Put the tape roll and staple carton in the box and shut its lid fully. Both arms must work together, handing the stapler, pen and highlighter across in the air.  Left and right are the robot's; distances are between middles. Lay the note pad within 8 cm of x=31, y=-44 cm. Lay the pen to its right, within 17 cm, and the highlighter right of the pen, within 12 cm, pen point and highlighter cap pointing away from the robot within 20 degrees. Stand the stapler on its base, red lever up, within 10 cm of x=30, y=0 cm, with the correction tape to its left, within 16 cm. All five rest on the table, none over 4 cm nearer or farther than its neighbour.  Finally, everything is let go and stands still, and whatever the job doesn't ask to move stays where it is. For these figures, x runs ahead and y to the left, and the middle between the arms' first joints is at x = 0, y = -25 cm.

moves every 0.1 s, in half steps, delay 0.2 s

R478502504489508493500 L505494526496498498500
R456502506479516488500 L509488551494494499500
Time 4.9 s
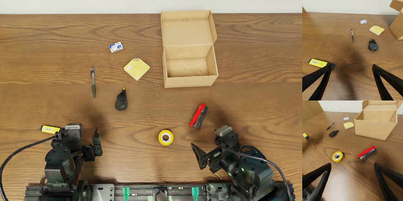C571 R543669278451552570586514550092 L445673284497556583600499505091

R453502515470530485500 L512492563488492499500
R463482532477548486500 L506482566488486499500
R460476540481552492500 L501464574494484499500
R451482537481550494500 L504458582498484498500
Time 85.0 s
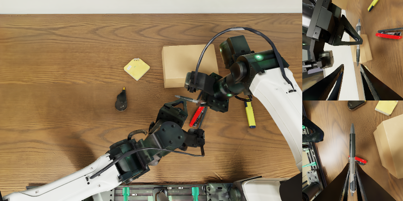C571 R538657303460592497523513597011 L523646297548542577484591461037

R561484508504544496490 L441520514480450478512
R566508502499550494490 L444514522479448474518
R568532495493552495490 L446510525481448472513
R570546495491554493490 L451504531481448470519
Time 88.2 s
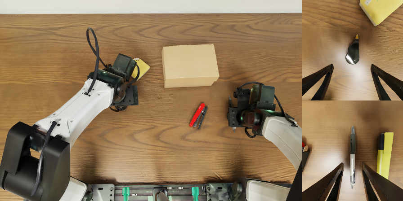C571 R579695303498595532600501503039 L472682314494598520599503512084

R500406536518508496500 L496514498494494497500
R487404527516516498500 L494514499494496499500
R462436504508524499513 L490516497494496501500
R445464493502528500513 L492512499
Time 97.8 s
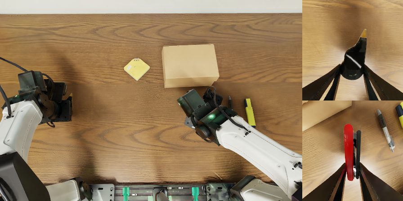C571 R545683297516593533592499460026 L423685302496598520600504503048

L512554475489500491490
L512542477491500491490
L510536479491500491490
L510532477491500491490
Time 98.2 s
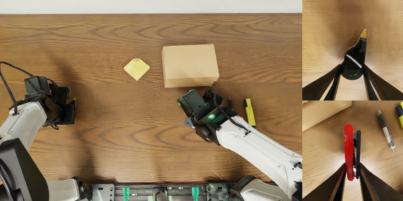C571 R545683297516593533592499460026 L423692301497598519600503501048

L510530479491498493490
L510528479493498493530
L510528479491498493530
L508524481493498493525
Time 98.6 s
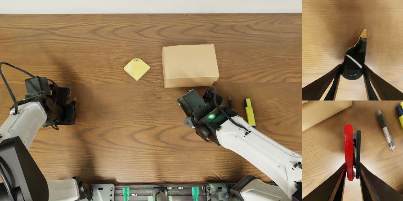C571 R545683297516593533592499460026 L423693301497598519600503501050

L505514489495498494500
L504506496
hold
L500474500
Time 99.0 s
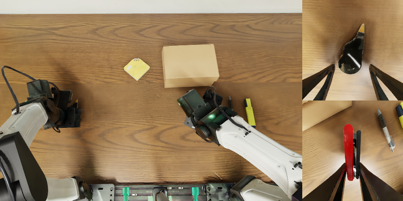C571 R545683297516593533592499460026 L424696298500599515600500501077

L500446500
R488486503499488510490 L507420509506494497488
R476472504498474520490 L507398533518488498488
R467460509497464528490 L522398538522482494482
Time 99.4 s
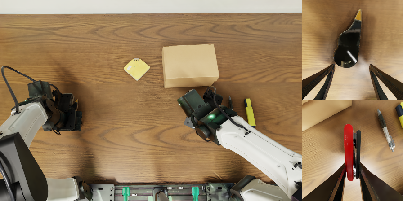C571 R545683297515593533592499460026 L426694294503600509600497502074

R459458510497458532490 L537408533519478490488
R454462506495456533490 L551414531517476488490
R452464503493454533490 L557414533517476486500
R450462503493452535490 L559416532517474486500
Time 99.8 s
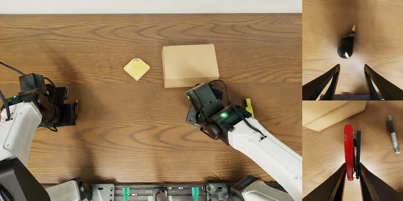C571 R541677299497594534596512473026 L429682296506599514599493510053

R450460505494450537490 L561416530519472484500
R448458505496450539490 L565418526517472484500
R444458505496450541490 L567420524517472484500
R442462504496450541490 L569420525517472484500
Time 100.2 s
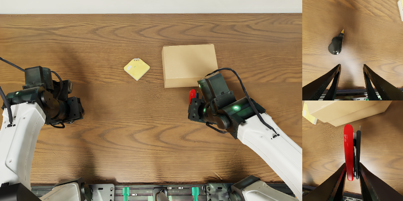C571 R536670301476593529596527492026 L439672298511598519597485520050

R442468502494450539490 L568422521514470483500
R442468502494450539490 L570422519514470483500
R440466504494450541490 L570424519514470483500
R440464508494450543490 L572424517514470483500
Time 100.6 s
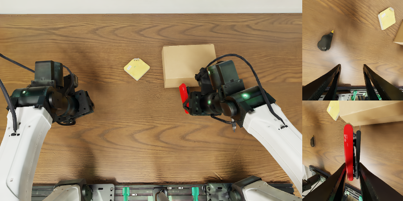C571 R530663303455587521589543512026 L450663301516595525592476530050

R440464508494450545490 L572424515512470483500
R440466506496450545490 L570426513512470483500
R438466506498452546490 L568428516512468483500
R438468506498452546490 L568430516512468483500
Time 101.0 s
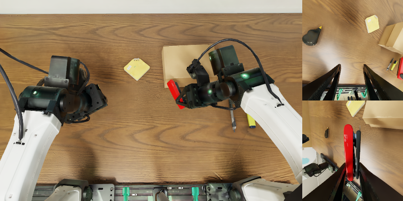C571 R523658305438578505576558528026 L462655302521593531586467539050

R438470508496454547490 L566430518515466485500
R438476506499454548490 L566432520515466485500
R436480504499456550490 L566434522515464485500
R433492494500460546490 L567444526515464485500
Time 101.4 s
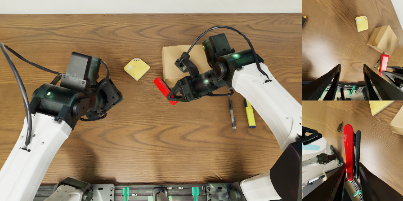C571 R515654307426567488557571541026 L475649303526590535578459548050

R431502489500466542490 L569456529515464487500
R446502483499476532490 L554492539511468489500
R467496487496486524490 L536514545509472493500
R481494494496494517490 L520530540506478497500
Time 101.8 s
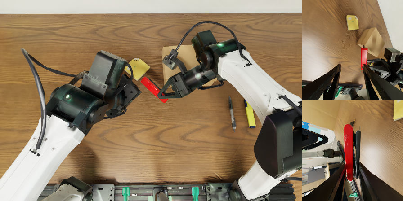C571 R506654308420554474537578550026 L488643306529585543567449554050

R486496497495496515490 L508532521500486502500
R488500497493498511490 L506530516500490504500
R488500497493498511490 L506524516502494504500
R490500497493498509490 L506526516503496506500
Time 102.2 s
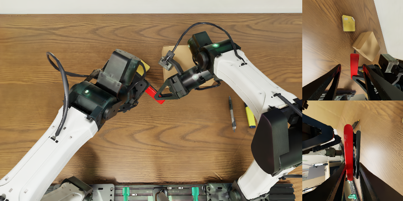C571 R505654307419551471531579552026 L492647313529583548560445559050

R494498497497498506490 L505526512501498506500
R496498498 L503520510501498506500
L503516508503498506500
L503514508503498506500
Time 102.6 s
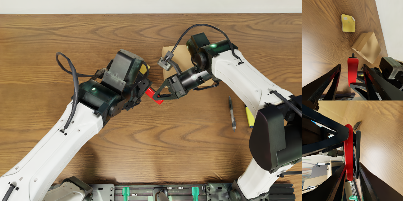C571 R503654307417547470528582550026 L494651315528583548559445559050

L501512506503498506500
L501512506503498506500
L501512506503498506500
L500510504503498506483
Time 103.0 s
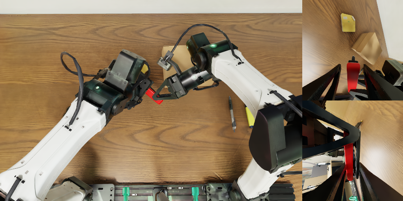C571 R503654306417546469527582551026 L494654317528583548559445559050

L498506502503498506483
L498502502503498506492
L498500502503498506500
L498500502502498504500
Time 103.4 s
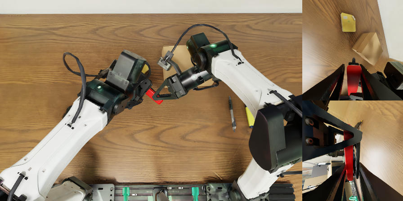C571 R503654306417546469527582550026 L495655317528583548559446560034

L498498502504498504500
L500498502502498504466
L500500500502498504466
L498500498500498502479
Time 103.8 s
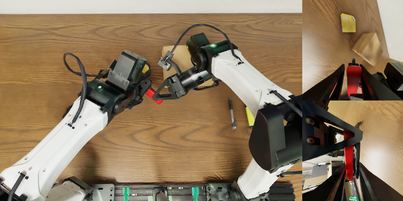C571 R503654306417546469527582550026 L495655318528583549559445559028

L498500498500498502479
L498500498500498502479
hold
hold
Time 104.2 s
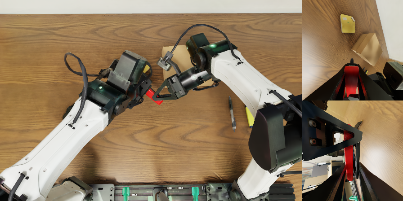C571 R503654306417546469527582550026 L495655318527583549560445559022

hold
hold
hold
R500500500498502498529
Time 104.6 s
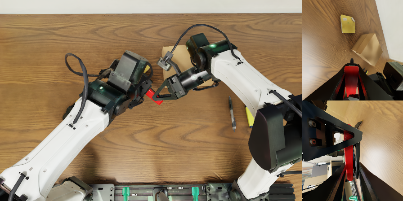C571 R503654306417546469527582551026 L495655318526583550560446559022

R500500500500502500529
R502500500498500498524
L504496504
L504496502
R500504498 L504496502
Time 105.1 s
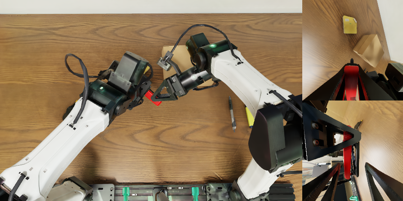C571 R503654306417546469527582550054 L494655317524584549559447561022

R500504498 L504496502
R523492506 L504496502
R546480516 L504498500
R561472528508502501500
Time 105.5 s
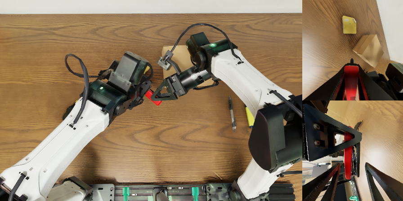C571 R503653306417546468528583549054 L494655317525583550559447560022

R568472534516504498500
R570478519517508492500 L485484487494510505490
R573484507519512484500 L469468475491516507490
R580484492518518478500 L450466479489526509490
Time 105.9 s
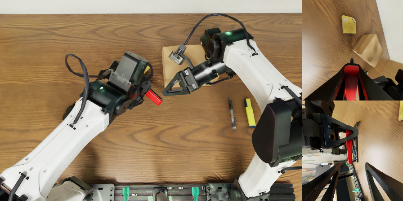C571 R513648309417547470531583547054 L494656317525584549560447560022

R582480480516520476500 L442458502497530506490
R584488476512522475500 L436476508495536509490
R584498476509522473500 L436496504491542511490
R584506474507524473500 L440508508491544513490
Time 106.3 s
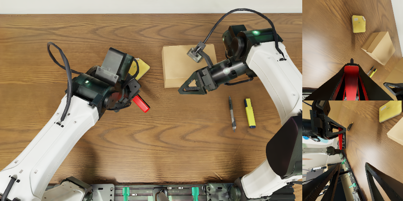C571 R525645309420557482543575550054 L484656312523591536569459560022

R584506474507524473500 L441522510489544513490
R584508474507524473500 L441528510487544515490
R584510474507524473500 L439528510487544515490
R582514474507524473500 L439530512487544515490
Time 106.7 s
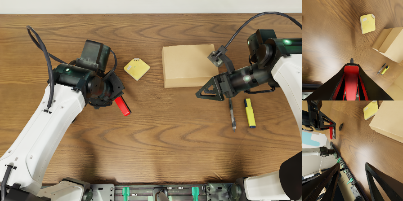C571 R539644306426568495558566548054 L472660311521595522581470550022

R582516474509524473500 L437532512487544515490
R582518472509522473500 L437536510487542515490
R584520472507522473500 L435540510485542515490
R582522472507522473500 L433544511486542517490
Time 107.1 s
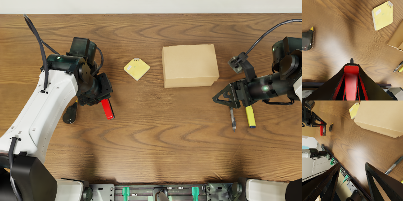C571 R552645303436576508572555543054 L462667310517598508592481535022

R582524474509520473500 L431548511486542519490
R582524472509520473500 L435552508484540522490
R582526472509520473500 L438556506484540524490
R580530472509520473500 L454564506488532519490
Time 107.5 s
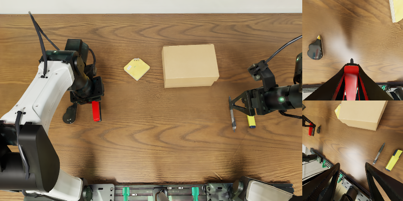C571 R565647300448583520583544534054 L453676310512599496598489518022

R577532470507520473500 L467570507493522515490
R576532471508518475500 L476568502495512511490
R576534471506518475500 L481564488491506509490
R576536471506520475500 L485546487491502507490
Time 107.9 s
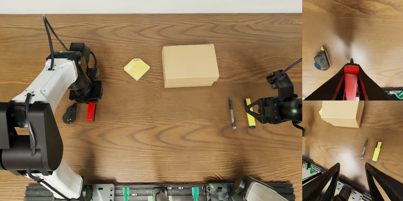C571 R579651297463587531592530525054 L448686312504600491600496503022

R574538471505520473500 L487534489493500507490
R574538471505520473500 L487522491495498507490
R572540471506520475500 L487516491494498505490
R571542469506520475500 L489512491494498505490
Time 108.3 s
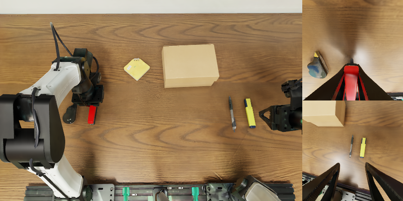C571 R592655294479589540597517515054 L448692312503599490600498501022

R569542469506520477500 L489510493494498505490
R542530474500512484500 L489510493494498505529
R516520480497506492500 L489510493494498505529
R503510490 L489508493494498505522
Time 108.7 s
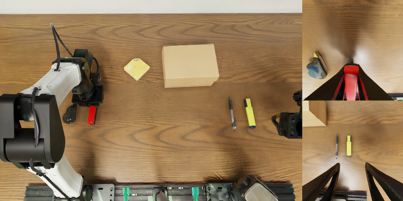C571 R604660291495589546600504503054 L448693312502599490600498501024

R501508492 L491506495
R501508492 L494504499
R501508492 L498500500
R501506492 L499470508504500500500
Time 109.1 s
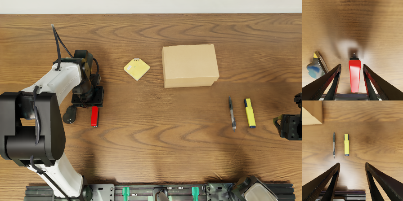C571 R605661291497589546600502502054 L446694311501599488600500501049

R502504496 L500442518510500499500
L501424530516500500500
L508410545522506496500
L514404545524512494500
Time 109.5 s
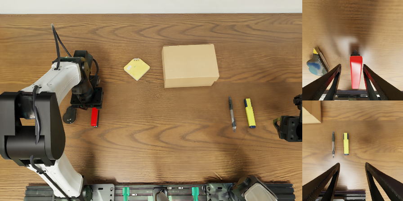C571 R605662290498589545600501502054 L446692309500599485600500501049

L531430545519520488512
L544454544513526485512
L555466553512530483518
L566472560514532481513
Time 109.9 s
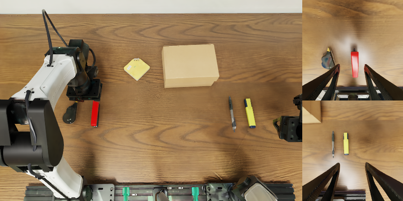C571 R605662290498589545600501502054 L446683314501600490600499497058

L572478563514532479519
L572478563514532479513
L575482565514532479511
L576484563514534479505
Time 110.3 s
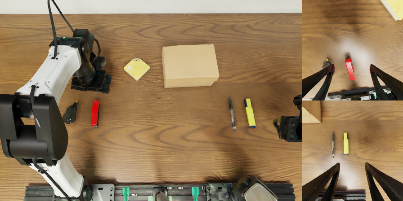C571 R605662290498589545600501502054 L453680323506600496599494484082

L576488563514534477500
L576490563514534477500
L576494563514534477500
L578496561514534479500
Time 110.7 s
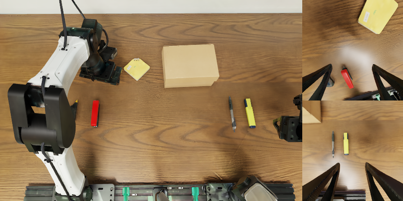C571 R605662290498589545600501502054 L461679333513599500595488470090

L580498559514534479500
L580500561516534476500
L576500557516532476500
L569500552514530479500
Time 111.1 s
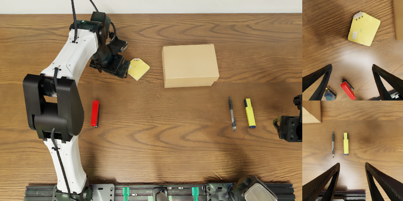C571 R605662290498589545600501502054 L469681342520598502589483457090

L562496542512526481500
L553492529511520485500
L548490523509518485500
L547490524509518487500
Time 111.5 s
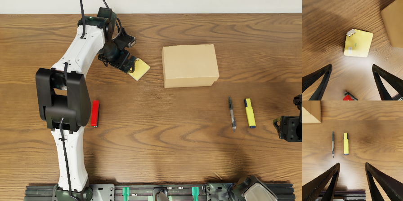C571 R605662290498589545600501502054 L475684349526596504582480447090

L547492524509518487500
L546494518507516487500
L544492516507516487500
L544490516507514487500
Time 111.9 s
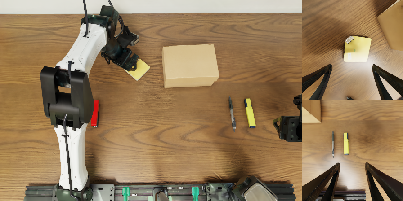C571 R605662290498589545600501502054 L477685353529596506579479442090

L544490516507514487500
L541490512507512487500
L537490508505512489500
L535488507505510489500
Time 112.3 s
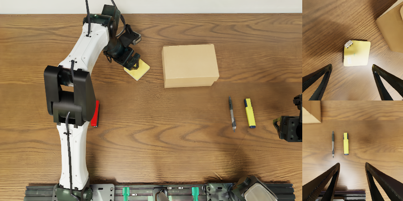C571 R605662290498589545600501502054 L479686355531595506577479439090

L533488507505510489500
L533486505503508490500
L533486505503508490500
L526488501503506492500
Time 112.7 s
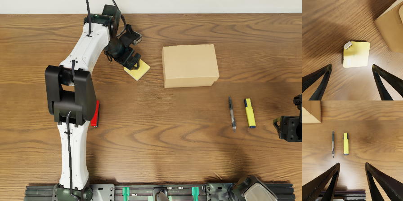C571 R605662290498589545600501502054 L480686355532595506576478438090

L518494498502504496500
L506496499
hold
hold
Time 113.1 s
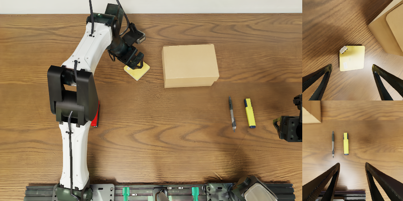C571 R605662290498589545600501502054 L484685355536593506573476436090

hold
L498516502
L498536504
L498550498
L496560484492498501500
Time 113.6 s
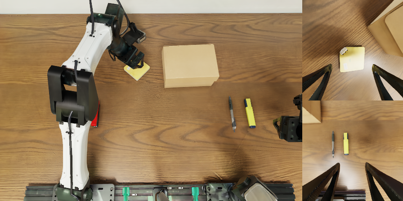C571 R605662290498589545600501502054 L484685357536593508573478435090

L503556474490498501500
L513544467490498501500
L522532462492498503500
L528518461496498504500
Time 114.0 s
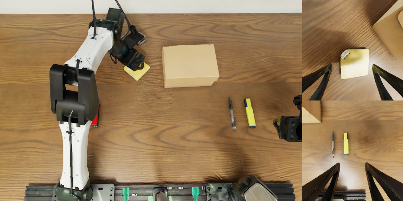C571 R605662290498589545600501502054 L484691357536593509572478434090

L525510465508496515500
L519514464514496525500
L507518467517494530500
L495520472515492533500
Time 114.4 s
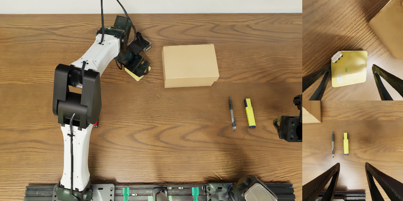C571 R605662290498589545600501502054 L490695354535593512571482432090

L484516479508490525500
L480512482504490520500
L480508482499492512500
L480508482497492510500
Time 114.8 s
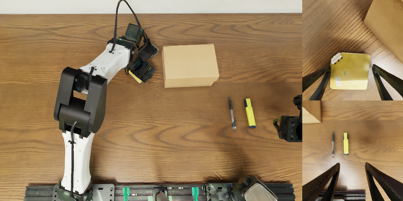C571 R605662290498589545600501502054 L492697352524594522572498431090

L480506482495492509460
L480506482495492509460
L487506485497494506460
L489504489498496504460
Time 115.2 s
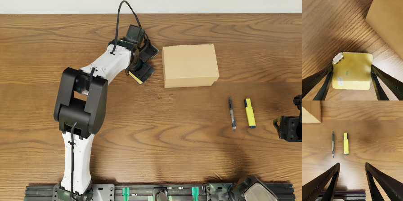C571 R605662290498589545600501502054 L492697352521595523573500431079

L491504493498498504460
L496460504504498502490
L502412520510500499490
L501410514506500499490
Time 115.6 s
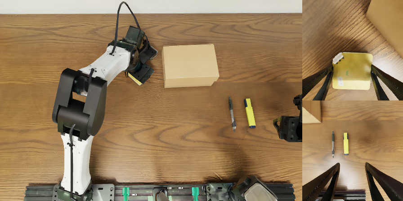C571 R605662290498589545600501502054 L491697350520595522574500433079

L508408523510502495490
L513420529513502493490
L515434535517502492490
L516444537517502492490
